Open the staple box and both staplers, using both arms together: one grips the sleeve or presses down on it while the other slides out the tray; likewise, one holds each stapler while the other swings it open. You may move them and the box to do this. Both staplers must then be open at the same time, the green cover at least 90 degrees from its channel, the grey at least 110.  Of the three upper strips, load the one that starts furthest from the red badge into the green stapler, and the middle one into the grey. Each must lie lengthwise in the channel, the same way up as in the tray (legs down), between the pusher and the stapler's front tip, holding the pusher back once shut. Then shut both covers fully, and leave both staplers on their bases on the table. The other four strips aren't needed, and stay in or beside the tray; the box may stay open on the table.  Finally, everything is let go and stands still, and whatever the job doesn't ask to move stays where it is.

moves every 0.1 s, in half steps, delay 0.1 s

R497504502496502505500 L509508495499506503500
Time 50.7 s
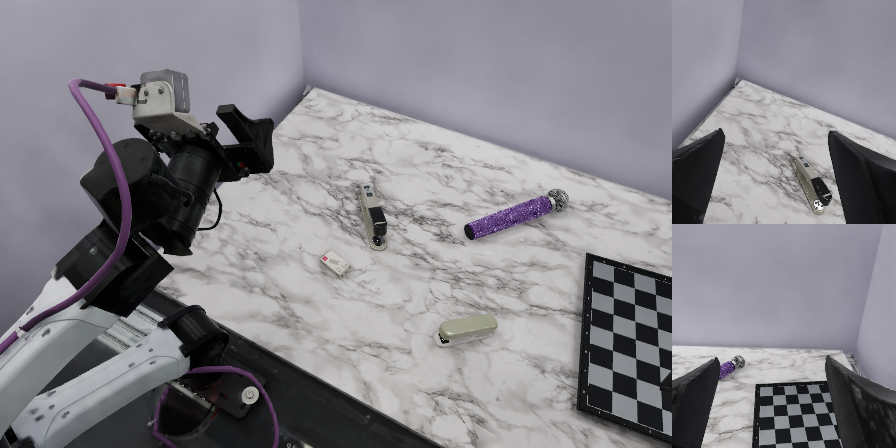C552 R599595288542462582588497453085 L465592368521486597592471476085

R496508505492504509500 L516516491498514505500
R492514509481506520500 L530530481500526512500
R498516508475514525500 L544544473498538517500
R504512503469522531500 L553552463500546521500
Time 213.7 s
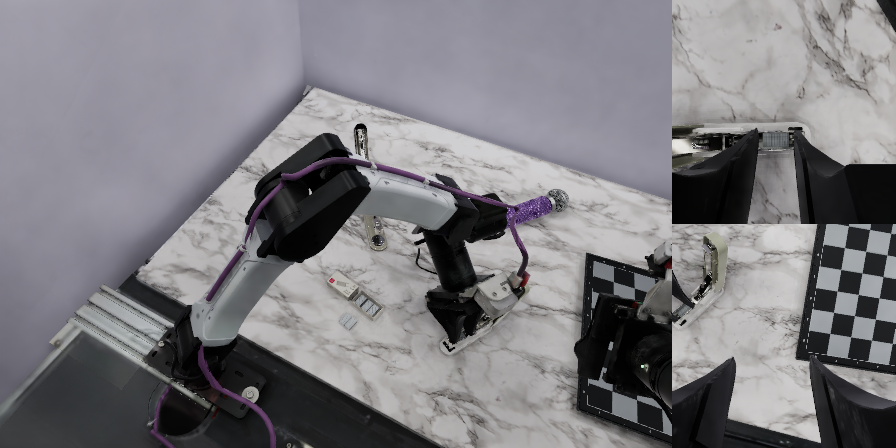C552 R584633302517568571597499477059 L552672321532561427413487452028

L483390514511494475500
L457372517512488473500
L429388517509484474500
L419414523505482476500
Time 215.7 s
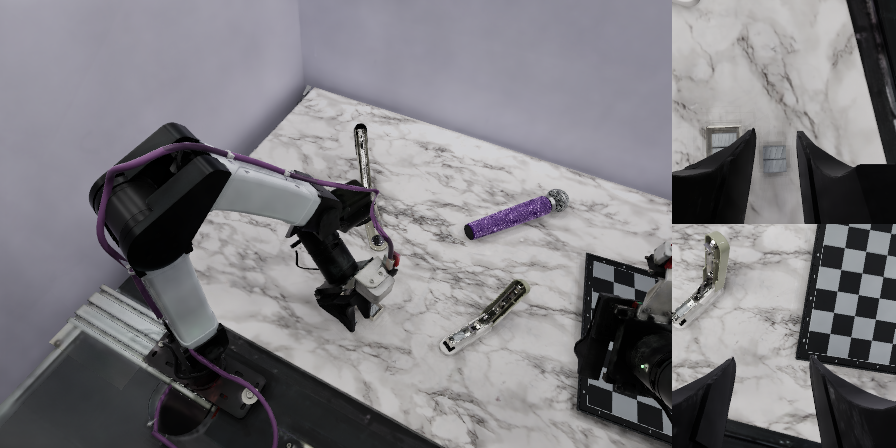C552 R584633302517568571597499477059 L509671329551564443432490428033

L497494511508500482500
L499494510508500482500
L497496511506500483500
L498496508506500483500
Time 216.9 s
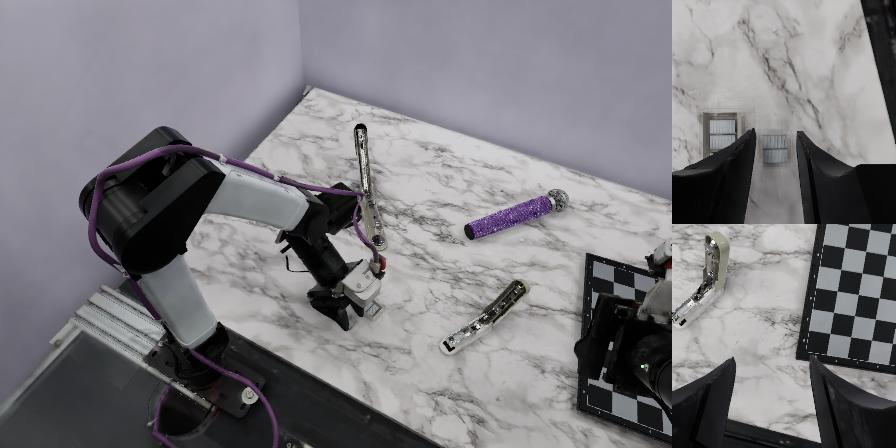C552 R584633302517568571597499477059 L507673331556564447433497426033

L505494497497502495500
L504496495
L502498495
hold
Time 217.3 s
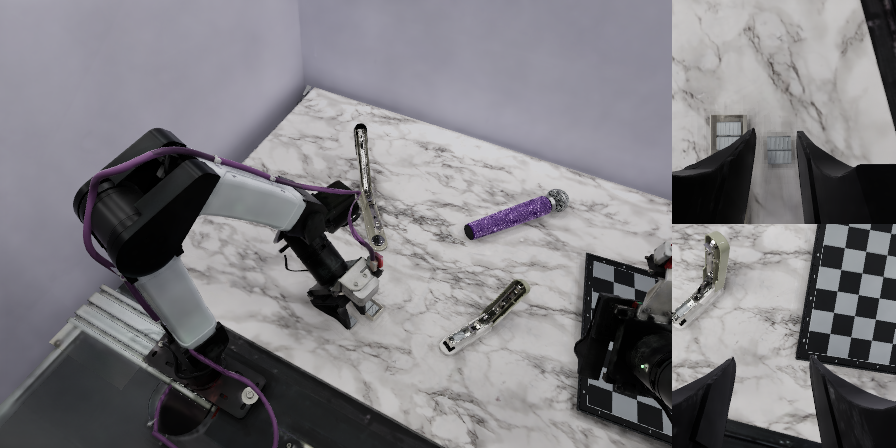C552 R584633302517568571597499477059 L508672330557562446432499427033

hold
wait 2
L497510502
L497518502
L496522505499498503500
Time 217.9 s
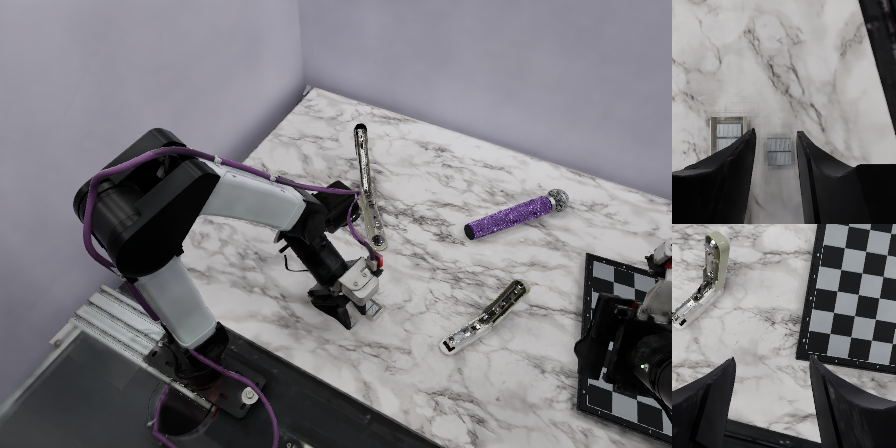C552 R584633302517568571597499477059 L508672330557561445432499427033

L496520505
L497520506
L496522505
L495522503
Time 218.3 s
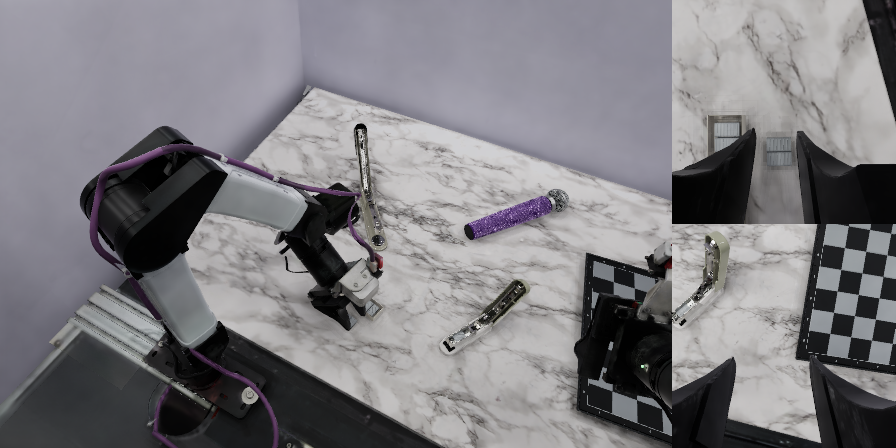C552 R584633302517568571597499477059 L507674331557561446432498427033

L497524502
L497524502
L497520502
L497516502
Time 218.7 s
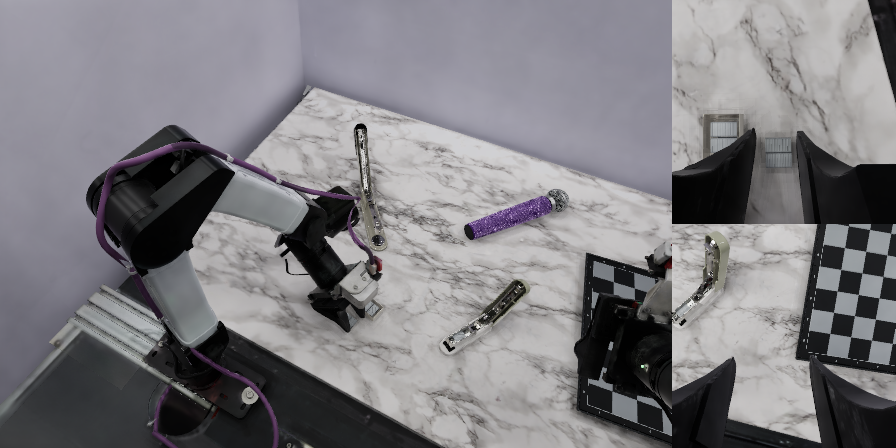C552 R584633302517568571597499477059 L507676330557561445432498427033

L497510504
L497510504
L497510502
L497510502
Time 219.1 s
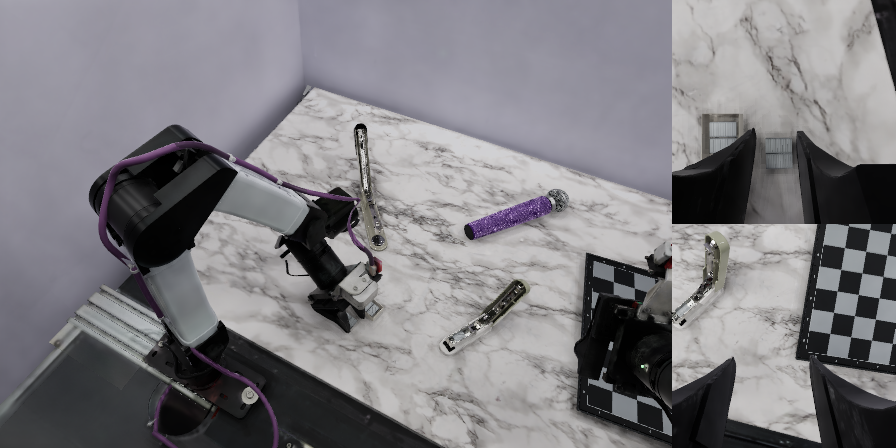C552 R584633302517568571597499477059 L507676331557561446432498426033

L497506499
hold
hold
hold
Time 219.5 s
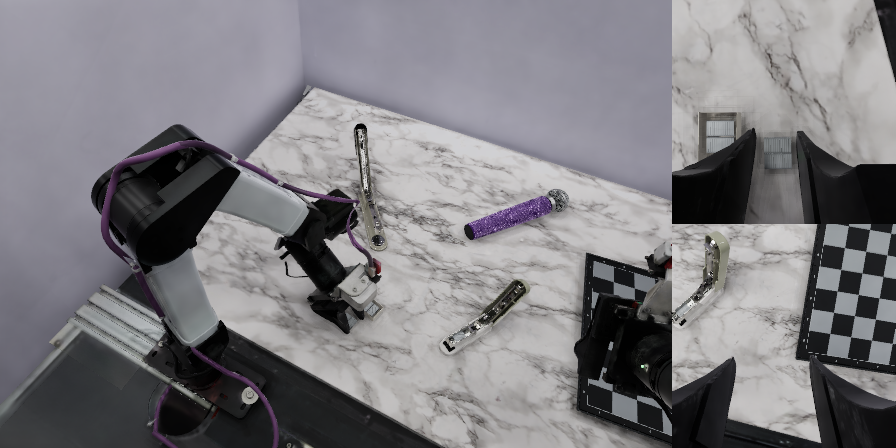C552 R584633302517568571597499477059 L507677331557561446432498426033

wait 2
L496500500498498501500
L492502502497496504500
L494500501
L497500502
hold
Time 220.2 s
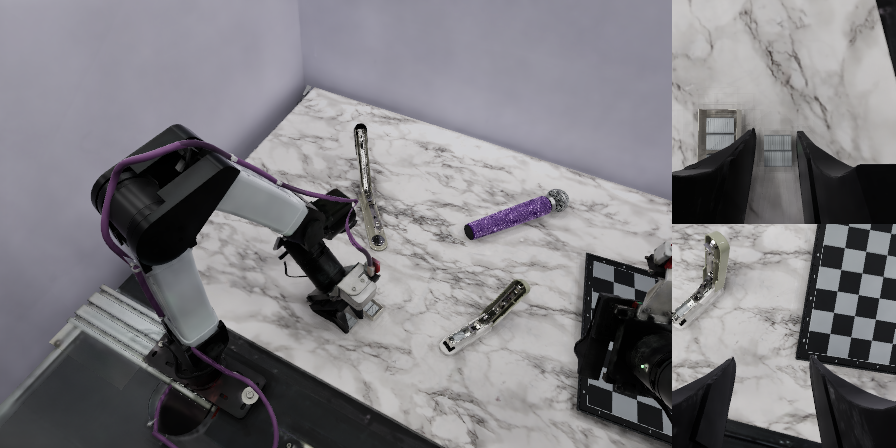C552 R584633302517568571597499477059 L507677331558561446433498426033

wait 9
L497500502
L497500502
L497500502500500500494
L499500503500500500494
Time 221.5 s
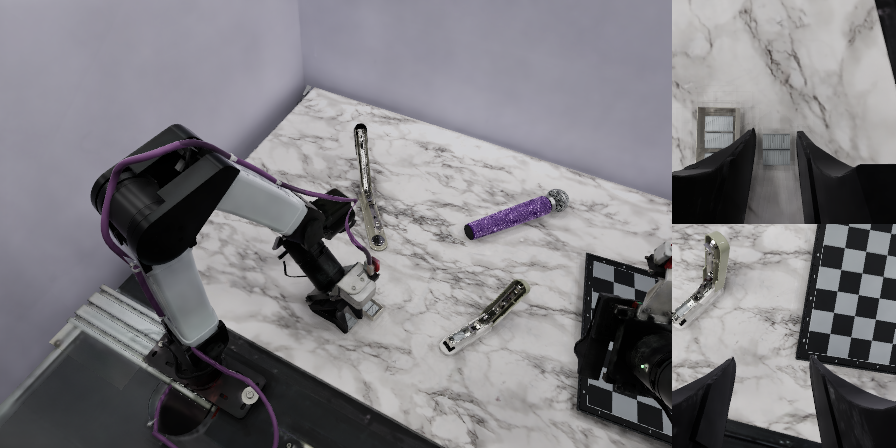C552 R584633302517568571597499477059 L506677331558561446434496425032

L499500503502500499488
L502500503502502499488
L502500503502502499488
L504500503503502498488
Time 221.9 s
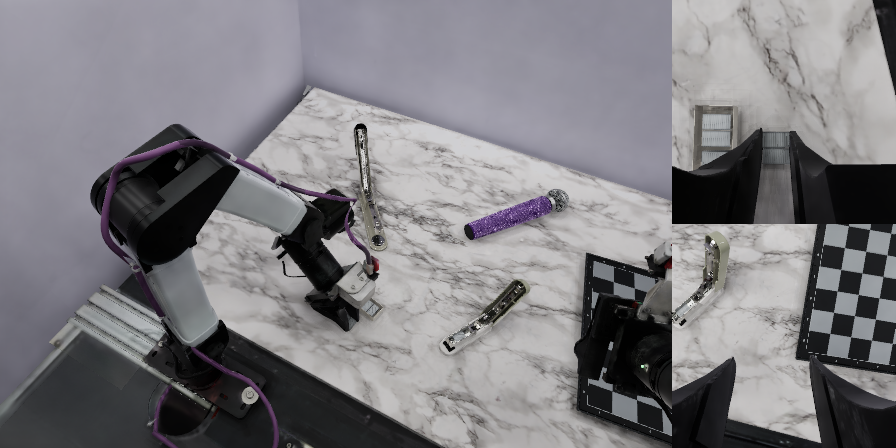C552 R584633302517568571597499477059 L506677331558561446434495425020

L504500503502502499494
L504500503502500499494
L502500503502500499494
L502500503503500498504
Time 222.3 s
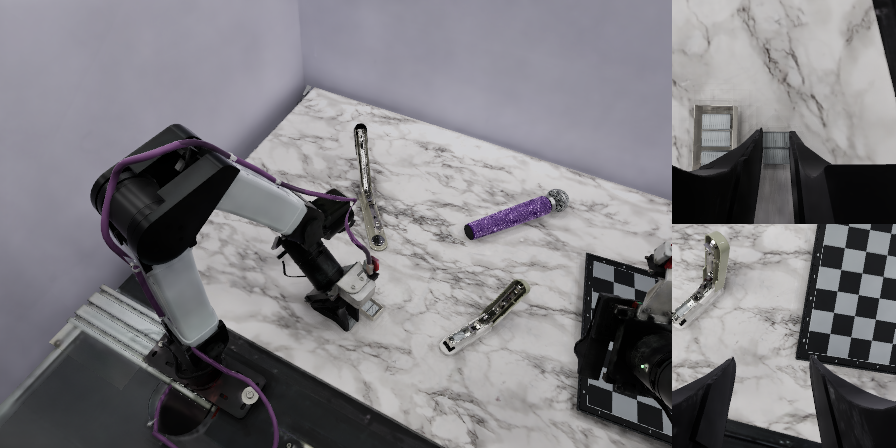C552 R584633302517568571597499477059 L506677331558561446434496425020

L504500503
L502500503
L502500503
hold
L502500503
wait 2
L505494504503500498500
L505490504504500495500
L506484506508500493500
L507480508509500492500
L508474507508500491500
L508474502506502490500
L505480497501502493500
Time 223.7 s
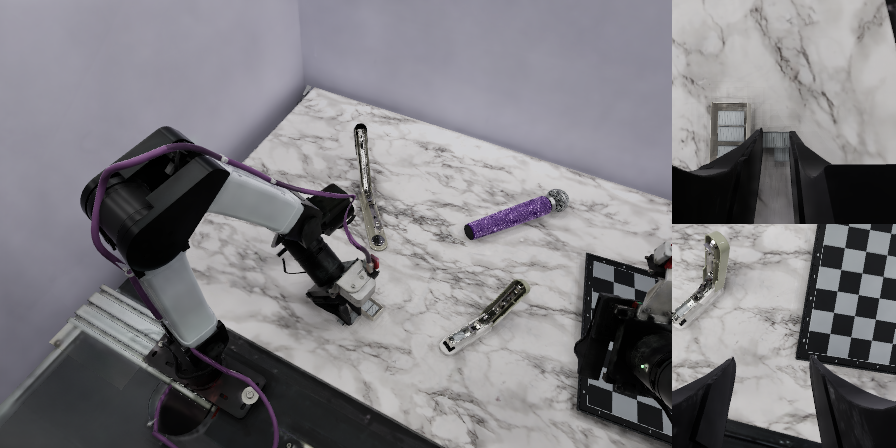C552 R584633302517568571597499477059 L507675333560563450434503425020

L504486495
L503488494
L504488495
L503488494
L503488494
L504488495
L502490495
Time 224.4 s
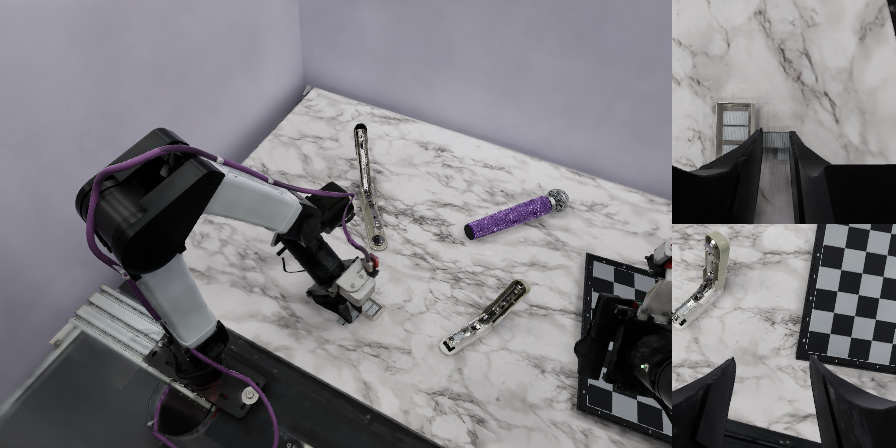C552 R584633302517568571597499477059 L507674334560563450434504425020

L502490495
L504492495
L503494496
L504494500
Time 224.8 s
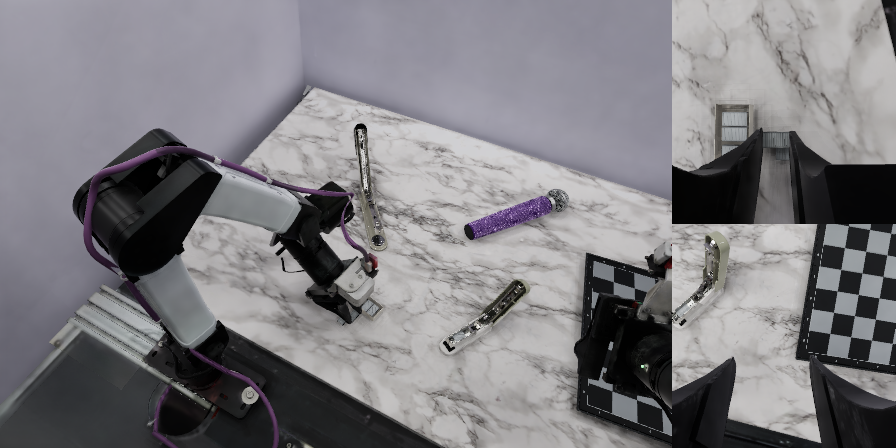C552 R584633302517568571597499477059 L507674333560562449434503425020

L504496500
L504498503
hold
hold
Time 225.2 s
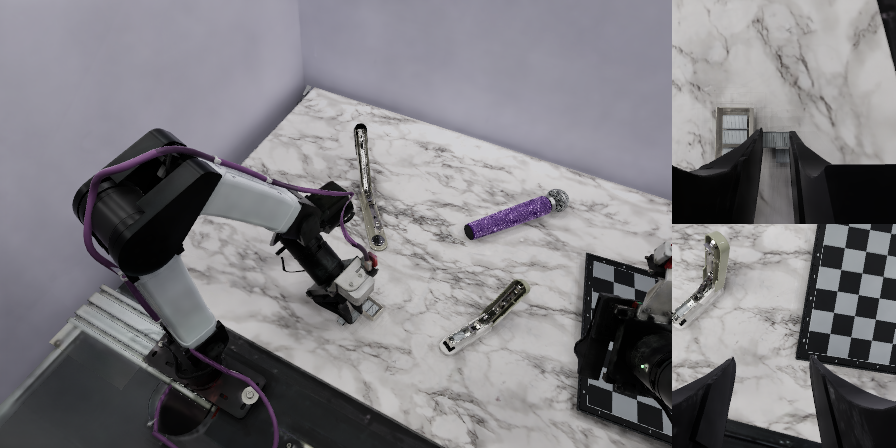C552 R584633302517568571597499477059 L507673333561561449434503425020

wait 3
L503488505505498497500
L507476508511498491500
L510462522512494489500
L512454534514490488500
L512460558503476496500
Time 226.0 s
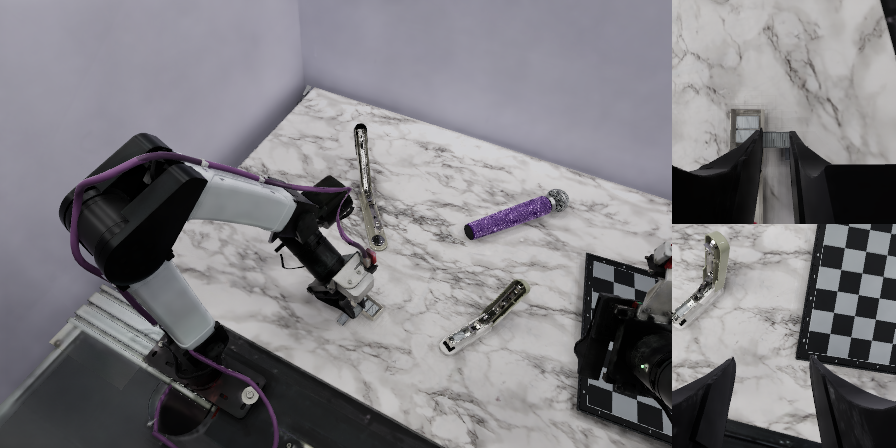C552 R584633302517568571597499477059 L509668335565560453435512425020

L511466576493464504500
L506478563488468507500
L503486563484464512500
L501494564477462515500
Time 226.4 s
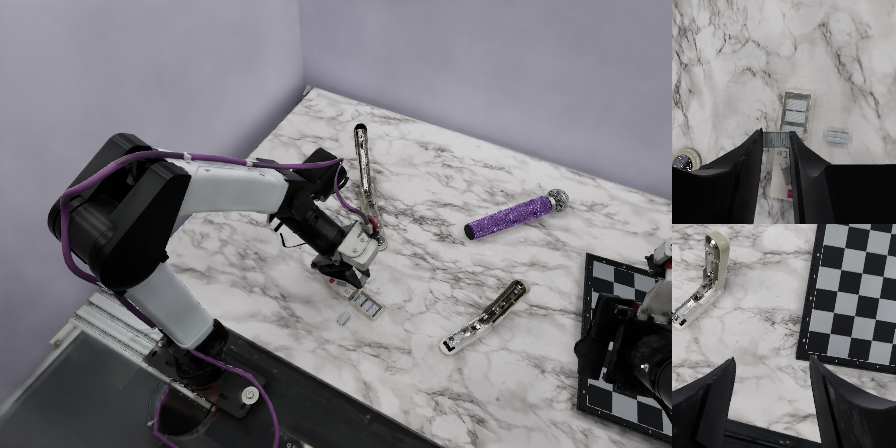C552 R584633302517568571597499477059 L512661347573558464448513416020

L499498556478464515500
L500492569478460515500
L500492573478458515500
L502496568481462515500
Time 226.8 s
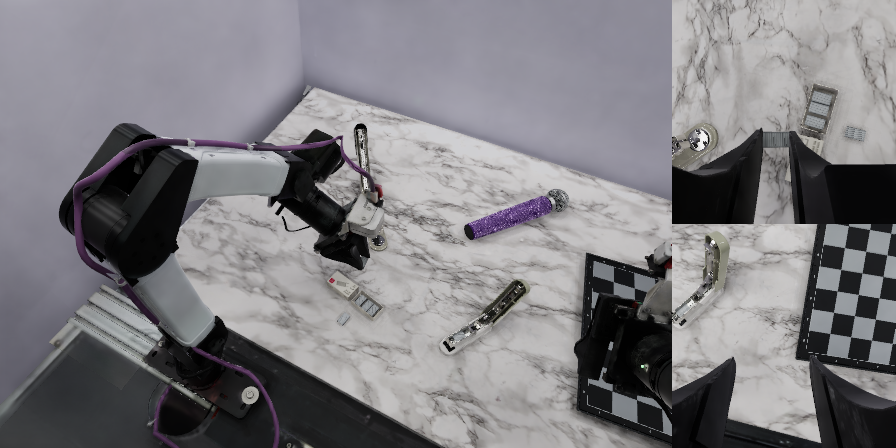C552 R584633302517568571597499477059 L512658356576558470461504408020

L501496575479460516500
L500498578480456518500
L498502570482460517500
L497510580482456517500
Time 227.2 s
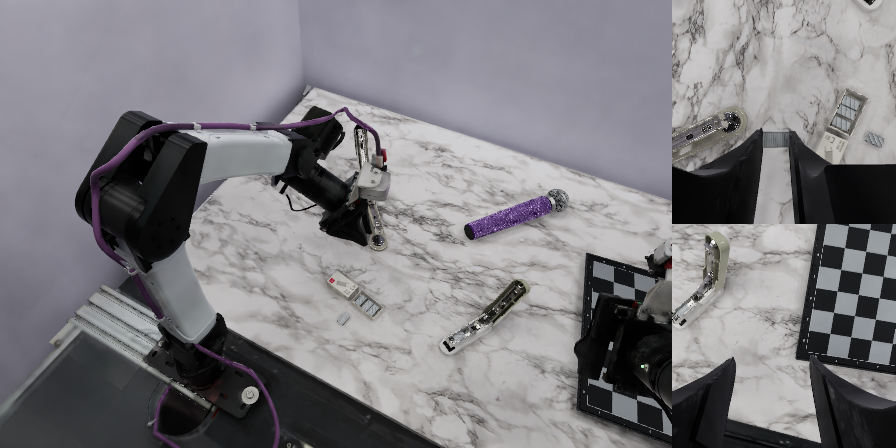C552 R584633302517568571597499477059 L514655368578559479478495403020

L497518580481456515500
L499520579483458514500
L500524573487462510500
L501526564491466508500
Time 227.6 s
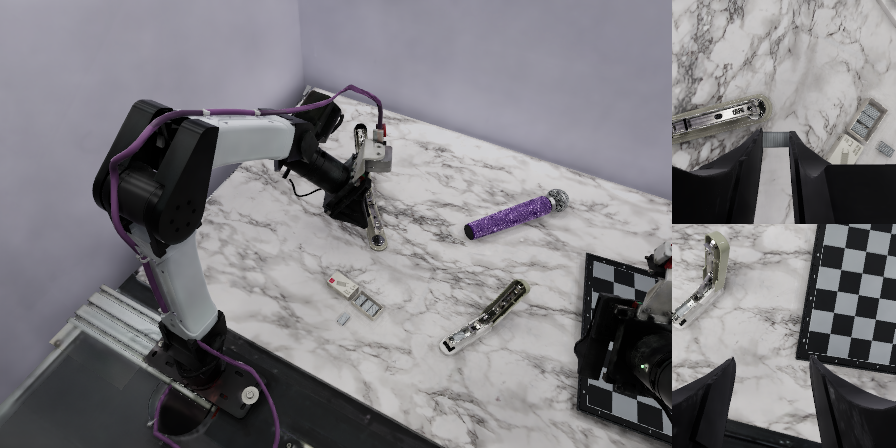C552 R584633302517568571597499477059 L514656376579560486493486401020

L503526558492470507500
L502526556494474506500
L502522552498476505500
L499518544500480504500
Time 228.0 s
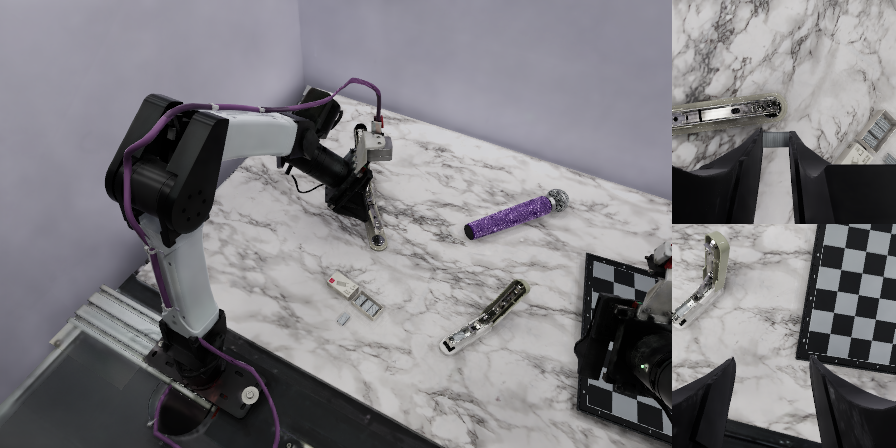C552 R584633302517568571597499477059 L515658381579560490502480402020

L500516541502482503500
L499518539500484504500
L500520541500482504500
L501522543501482506500
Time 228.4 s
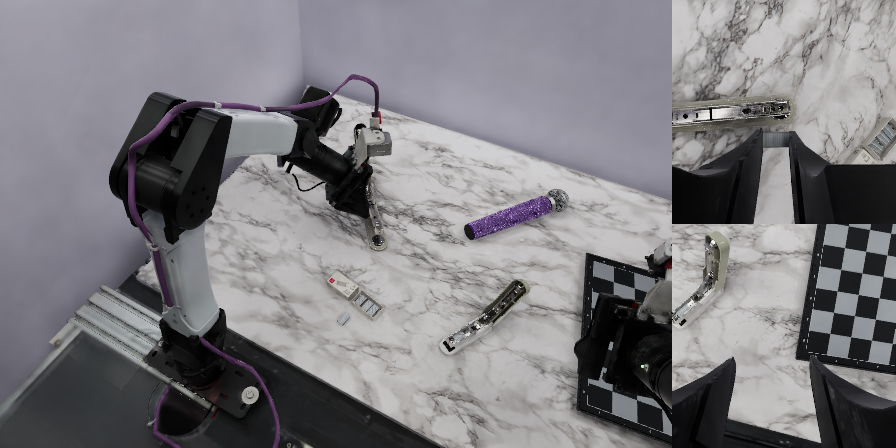C552 R584633302517568571597499477059 L515659383580560493507478403020

L500518537503484505500
L498516533503488505500
L498514529505490504500
L497514527505490504500
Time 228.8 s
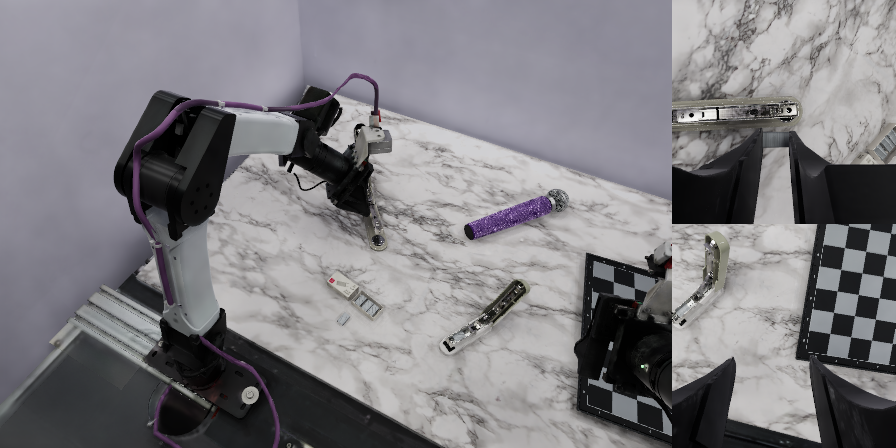C552 R584633302517568571597499477059 L515659385580560494509478403020

L498514524503490505500
L497514523503490505500
L497514520503492505500
L497508515504494503500
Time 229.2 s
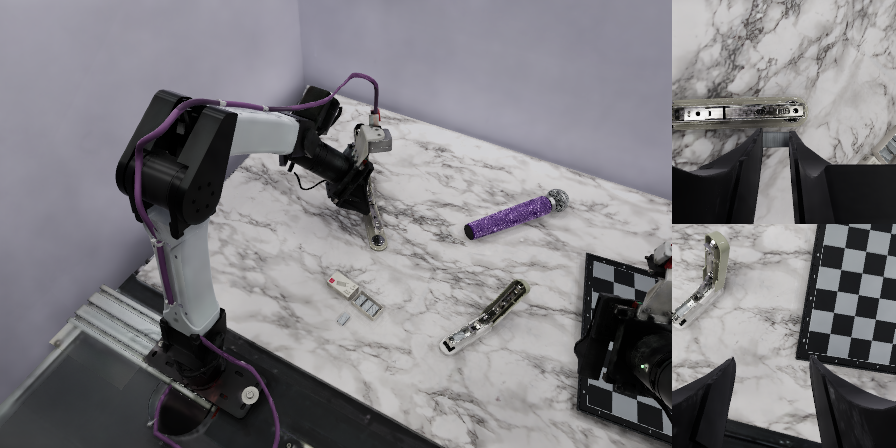C552 R584633302517568571597499477059 L515661387579561497512478403020

L499502510
L500500504
hold
hold
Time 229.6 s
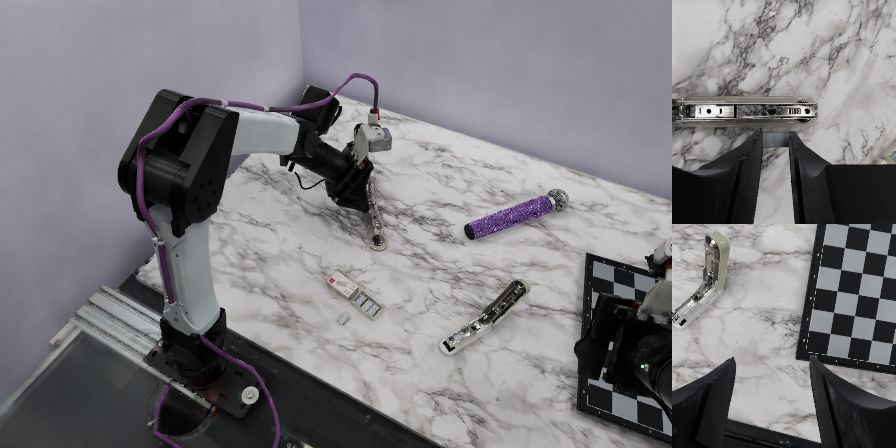C552 R584633302517568571597499477059 L515661388579562499514480403020

L500500496
L500500496
L500500496
L500502496
L500500496
L500500496
L500500496
L510506497
L521510497
L530514499
L533518502
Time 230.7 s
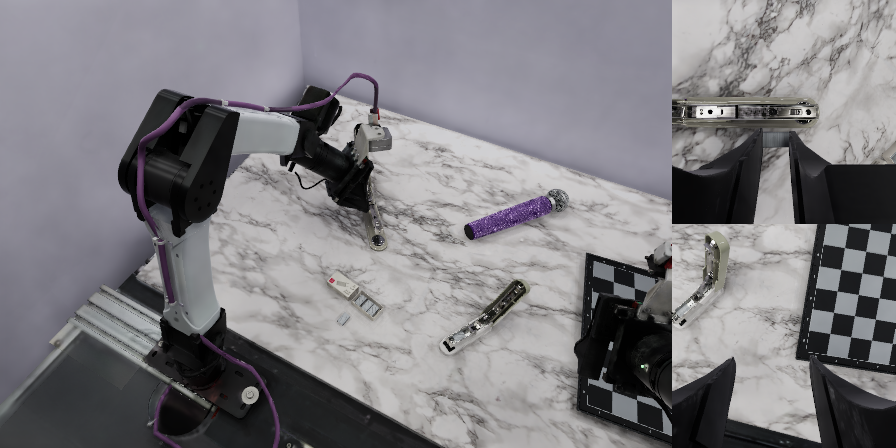C552 R584633302517568571597499477059 L516662388579561499515480403020

L534514504
L527506508
L523502512
L523502512
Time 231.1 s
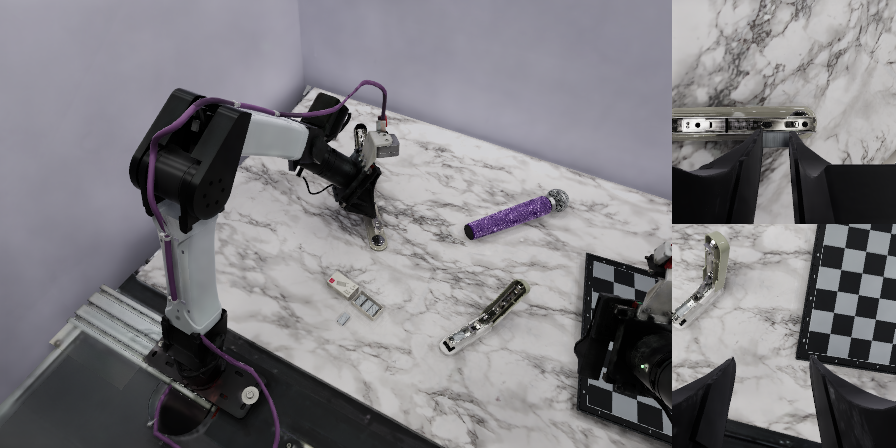C552 R584633302517568571597499477059 L519664388579562498514478404020

L523504512
L521508509
L516508507
L514506508
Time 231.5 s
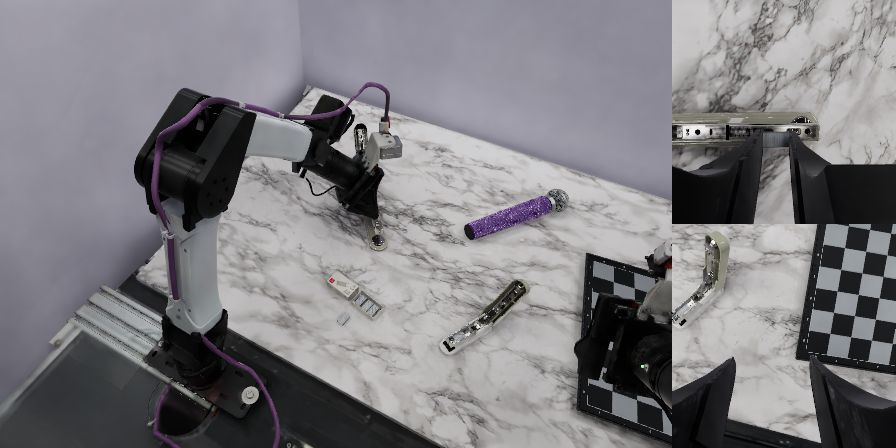C552 R584633302517568571597499477059 L520666388579562498514478403020

L510504506
L509504504
L508504502
L507504501
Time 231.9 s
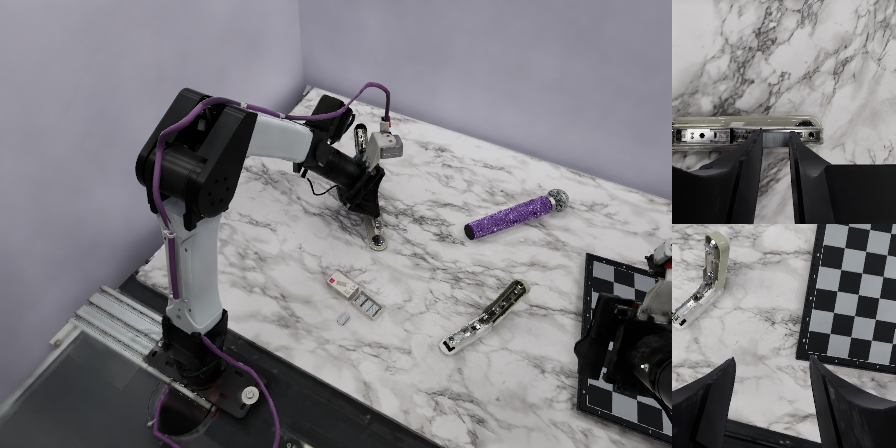C552 R584633302517568571597499477059 L521666389579561499515479403020

L507504501
L507504501
L505504502
hold
hold
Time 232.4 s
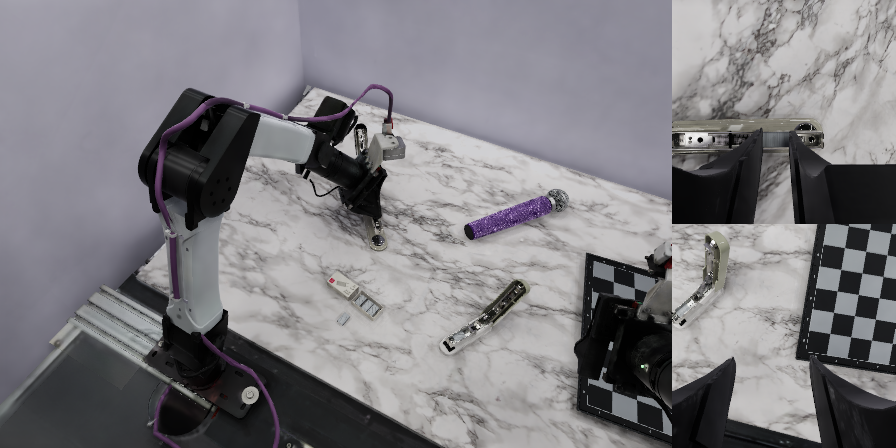C552 R584633302517568571597499477059 L521666389579562499515480403020

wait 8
L500500500
L501504497
L501506497
L501510497
L500512496
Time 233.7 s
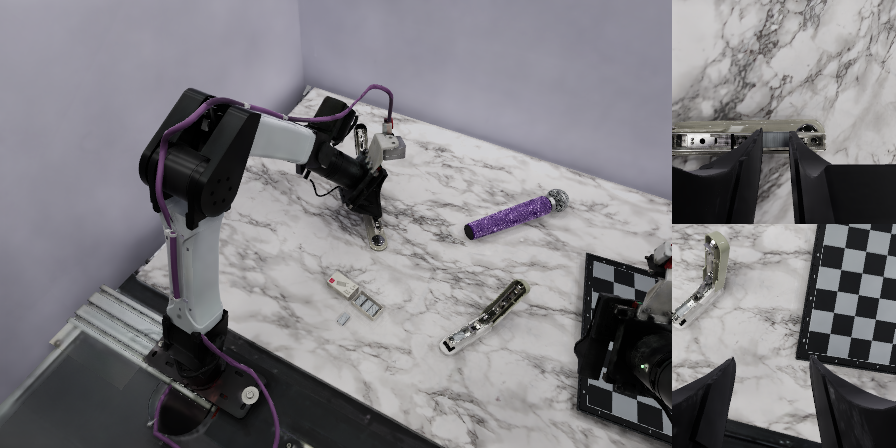C552 R584633302517568571597499477059 L522666389579561500515481403020

L500516491
L499518489
L497518490
L496518489
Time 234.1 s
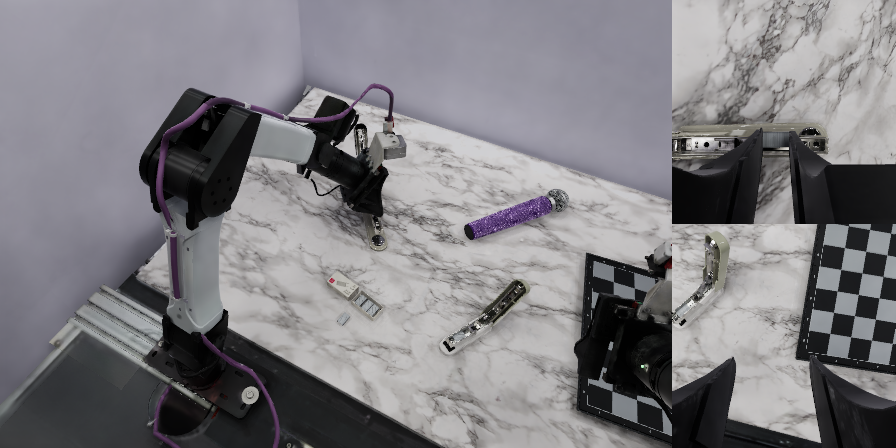C552 R584633302517568571597499477059 L522666390580561500514482403020

L493520488495500503500
L493518488495500503500
L493518488495500503500
L493516488495500503500
L493514488
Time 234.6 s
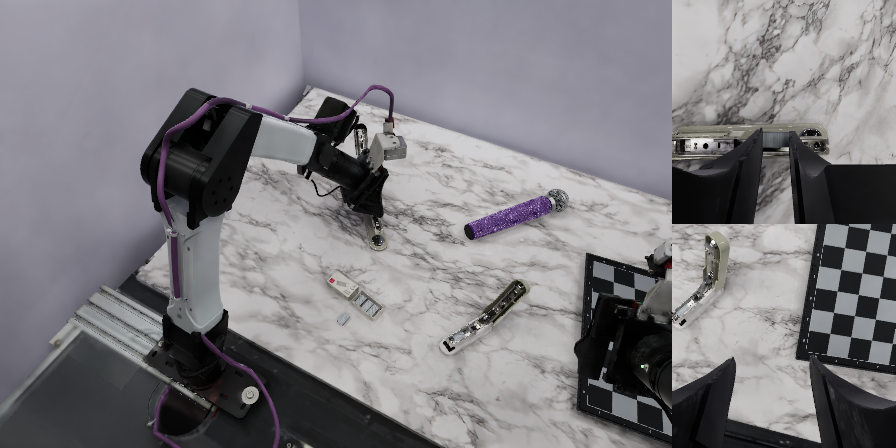C552 R584633302517568571597499477059 L522667389579561500514481403020

L495510491
L496508493
L495508491
L495508491
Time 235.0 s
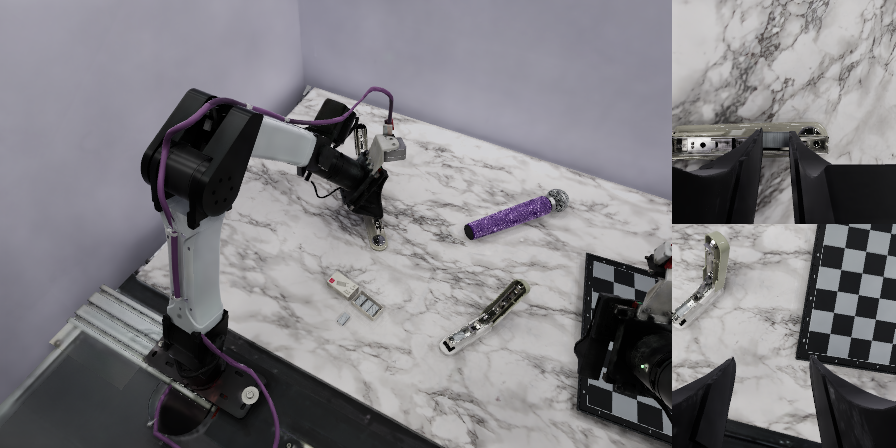C552 R584633302517568571597499477059 L522667389580561500514481403020

L495508491
L495508491
L495508491
L496506493
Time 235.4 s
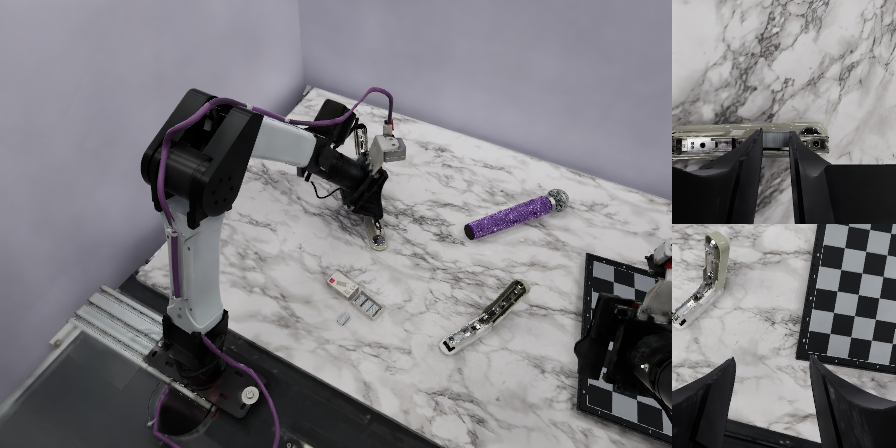C552 R584633302517568571597499477059 L522667389580560500514481403020

L496506493
L496506493
L496504493
L497504495
L497504495
L497504495
L497504495
L497504495
L497504495
L498504497
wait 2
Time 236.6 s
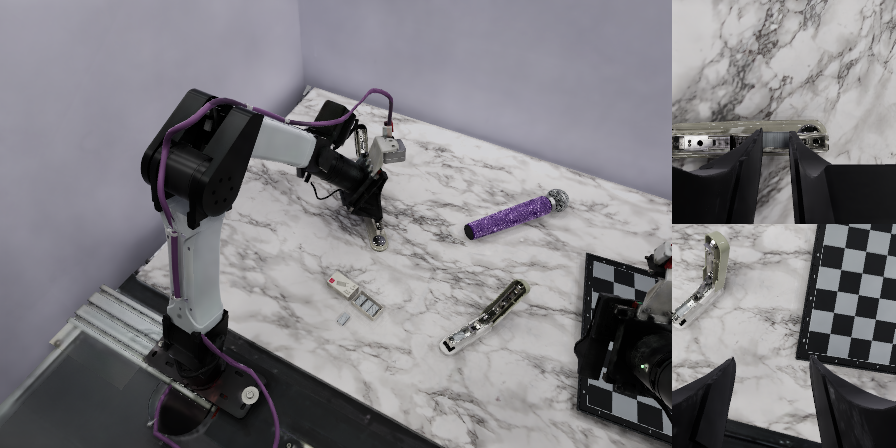C552 R584633302517568571597499477059 L522668389579561500515481403020

L501494502503500501500
L501486502503500498500
L500480504
L500472504507500496500
L500476500503500498500
L499478498500500500500
L500482500
L501484502
